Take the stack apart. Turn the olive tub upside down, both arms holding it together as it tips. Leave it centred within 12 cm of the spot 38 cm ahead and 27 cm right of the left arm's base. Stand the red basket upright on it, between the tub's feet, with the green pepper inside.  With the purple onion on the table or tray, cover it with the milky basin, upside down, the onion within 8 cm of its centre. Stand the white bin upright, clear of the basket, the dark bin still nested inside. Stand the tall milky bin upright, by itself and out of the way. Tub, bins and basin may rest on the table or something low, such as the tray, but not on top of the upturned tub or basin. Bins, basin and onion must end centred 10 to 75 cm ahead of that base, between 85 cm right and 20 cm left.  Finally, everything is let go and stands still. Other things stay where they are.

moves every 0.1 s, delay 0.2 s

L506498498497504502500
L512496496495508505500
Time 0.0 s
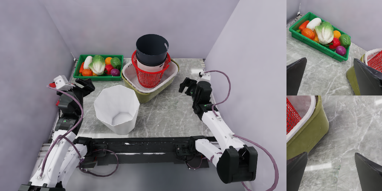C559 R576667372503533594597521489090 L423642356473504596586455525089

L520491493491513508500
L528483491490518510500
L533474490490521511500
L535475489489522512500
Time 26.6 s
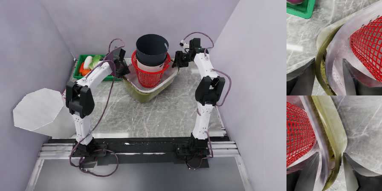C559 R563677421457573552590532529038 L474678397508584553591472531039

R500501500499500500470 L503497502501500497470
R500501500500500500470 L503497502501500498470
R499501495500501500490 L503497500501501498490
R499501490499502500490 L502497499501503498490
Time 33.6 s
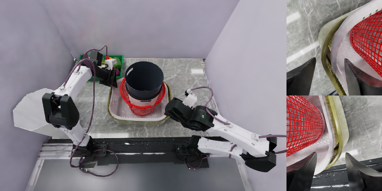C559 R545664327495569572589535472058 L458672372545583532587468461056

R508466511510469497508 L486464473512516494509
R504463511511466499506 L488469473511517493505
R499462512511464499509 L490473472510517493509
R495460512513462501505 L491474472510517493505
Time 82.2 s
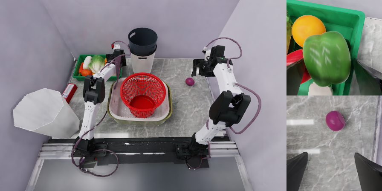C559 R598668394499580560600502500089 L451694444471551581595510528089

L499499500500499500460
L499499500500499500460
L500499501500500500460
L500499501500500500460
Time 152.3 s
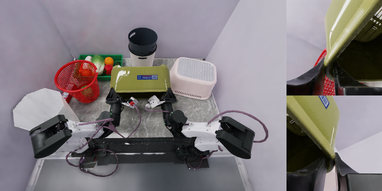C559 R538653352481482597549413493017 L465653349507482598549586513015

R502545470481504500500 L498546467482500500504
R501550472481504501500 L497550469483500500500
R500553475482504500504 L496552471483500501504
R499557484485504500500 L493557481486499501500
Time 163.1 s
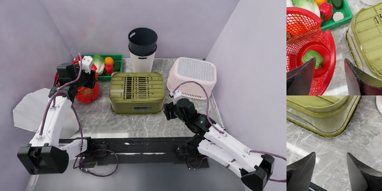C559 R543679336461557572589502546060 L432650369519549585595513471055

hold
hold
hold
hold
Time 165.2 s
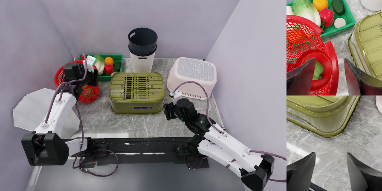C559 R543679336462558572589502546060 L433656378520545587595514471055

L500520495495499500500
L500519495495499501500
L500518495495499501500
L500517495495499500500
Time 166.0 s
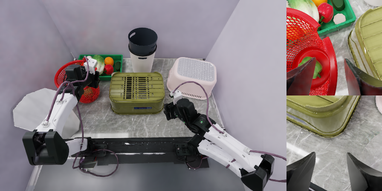C559 R543679336462558572589502546060 L433660377519548586595514472055

L500502499
L500502499
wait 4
L500501499500500500460
L500501499500500500460
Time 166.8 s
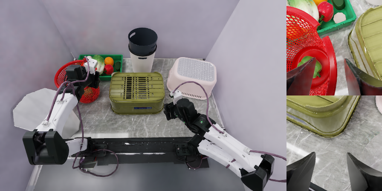C559 R543679336462558572589502546060 L433661377518548586595513472055

L500500500500500500460
L500498500501500500483
L500498500501500500485
L500498500501500500485
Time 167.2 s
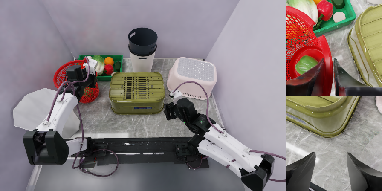C559 R543679336462558572589502546060 L433662376519549585595513472015

L500498500501500500485
L500484500
L500470500
L501452500501501500490
L501436500
L503420501504504501490
L506414499505506501490
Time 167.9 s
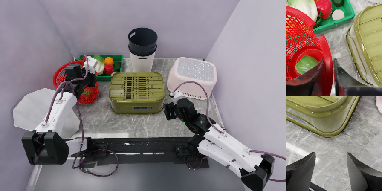C559 R543679336462558572589502546060 L433656375519552583595511472015

L509414495504509501490
L511417491503510502490
L519423486502514502490
L526427482502517503490
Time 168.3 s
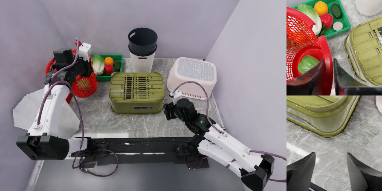C559 R543679336462558572589502546060 L434632376522549584595510469015

L535443478502520502490
L540457476502522502490
L541470475501521502490
L543479476502521502490
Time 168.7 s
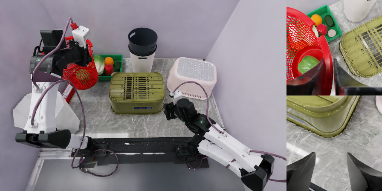C559 R543679336461558572589502546060 L443614372534549580589511456015

L544482478504521502490
L544485479506521501490
L544483480507520501490
L544482481509520500490
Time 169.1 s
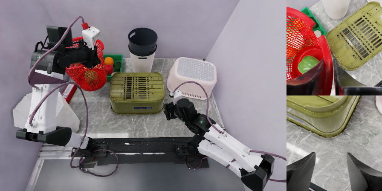C559 R543679336461558572589502546060 L456614365548554569579508439015

L543482482509520500490
L543483482509520499490
L543484483509520499490
L544485484509520498490
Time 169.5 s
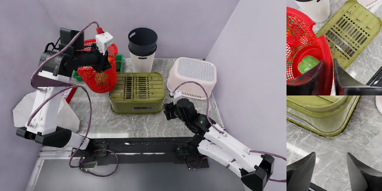C559 R543679336461558572589502546060 L468614360558554561569508428015

L545486485509520498490
L546487486508520497490
L546486488509520497490
L548485489509520496490
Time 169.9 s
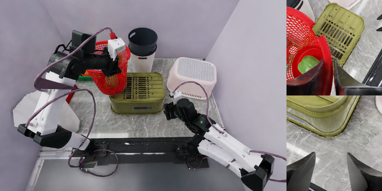C559 R543679336461558572589502546060 L481615353568554549555507417015

L548482489510520495490
L547479488511520494490
L544482489510517494490
L539485491509513493490
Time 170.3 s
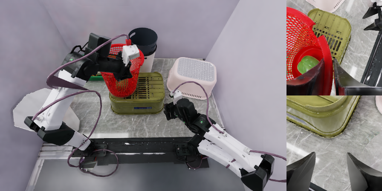C559 R543679336461558572589502546060 L496618348575556535537507408015

L533487495508509493490
L524487498507506494490
L518492503506504494490
L515495505506502495490
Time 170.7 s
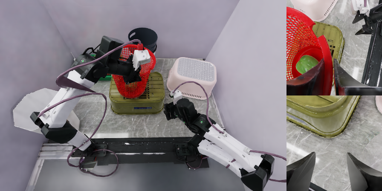C559 R543679336461558572589502546060 L504618345579554529528509405015

L514498505506502495490
L511499502505502496490
L507499500504501497490
L503500498502501497490
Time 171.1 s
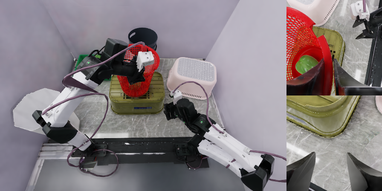C559 R543679336461558572589502546060 L508620346581551529527511404015

L501502497
L500503496
L500502496
L501501496
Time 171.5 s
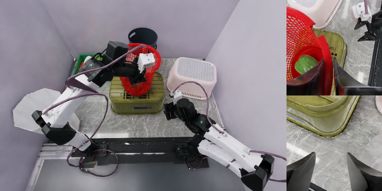C559 R543679336461558572589502546060 L509621347582549530527514405015

L501501497499501500539
L501501496499501500539
L501501496499501500535
L500500497
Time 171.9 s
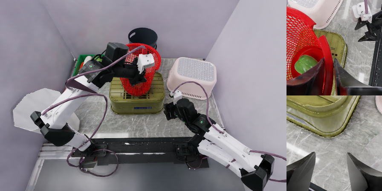C559 R543679336461558572589502546060 L509621347582548531527514405034

L500499497
L500498498
L500498498
L500498498
L500498498
L500497498
L500497498
L500497499
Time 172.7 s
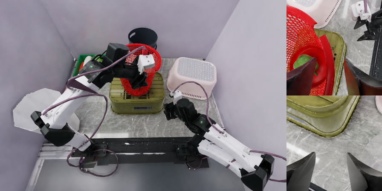C559 R543679336461558572589502546060 L509622346582549530527513404053

L500497499
L500497500
L500497500
L500497500
L500497500
L500497500
L500497500
L500497500
L500497500
L499497500
L499497500
L499497500
L499497500
L500497500
L499498500
L499498500
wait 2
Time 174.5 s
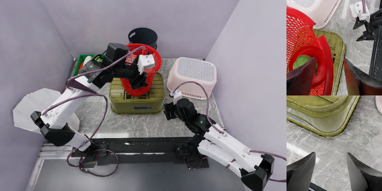C559 R543679336461558572589502546060 L510622346582549529526513404053

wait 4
L495488499
L490475497
L478464491499498498500
L471467486496496497500
L465493484491492498500
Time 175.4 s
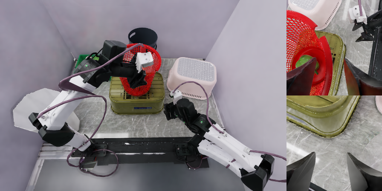C559 R543679336461558572589502546060 L508614344584546531527515405053

L463506481489490498500
L467509479490490496500
L474511484491491497500
L485513495492492498500
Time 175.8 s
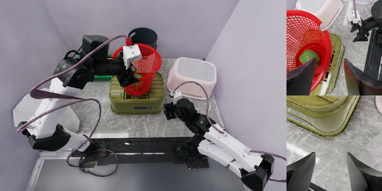C559 R543679336461558572589502546060 L496605336584541535534511407053

L492516503492493499500
L494519507492493500500
L494518507493493500500
L493513506495494499500
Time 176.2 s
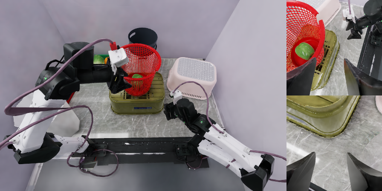C559 R543679336461558572589502546060 L491605331584539537539505408053

L493510505496494499500
L494509506497494499500
L495511506496494500500
L497513508496495500500
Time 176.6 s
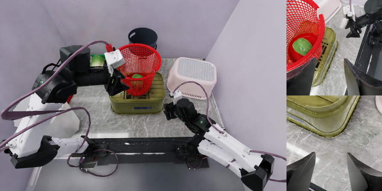C559 R543679336461558572589502546060 L489606330584538539541502409053

L499513511496495501500
L500514513497496502500
L502513513497496502500
L502513513497496502500
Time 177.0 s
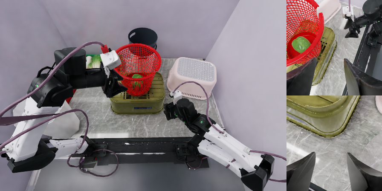C559 R543679336461558572589502546060 L487605328584537540543501410053

L502514514497496502500
L502512512498497502500
L502509510499498502500
L502504507
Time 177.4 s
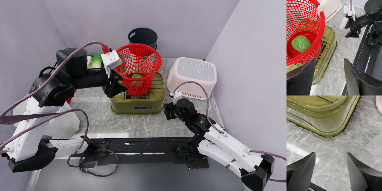C559 R543679336461558572589502546060 L487607329583538541544500410053

L502502504
L500501501
hold
hold
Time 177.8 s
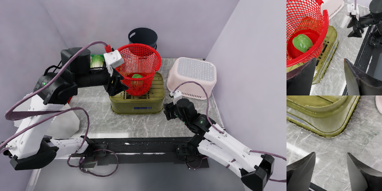C559 R543679336461558572589502546060 L488609332582540542546499411053

hold
hold
hold
hold
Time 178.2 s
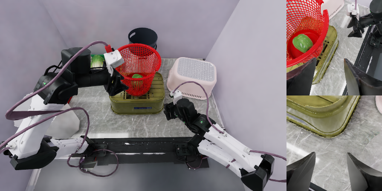C559 R543679336461558572589502546060 L488609332582540542546499411053

hold
hold
hold
hold
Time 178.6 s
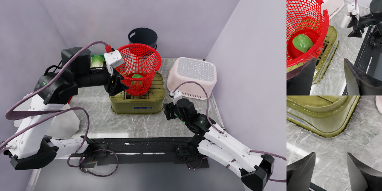C559 R543679336461558572589502546060 L488609332582540542546499411053

hold
hold
hold
hold
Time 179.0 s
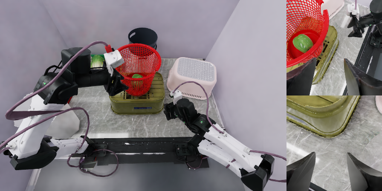C559 R543679336461558572589502546060 L488609332582540542546500411053

done
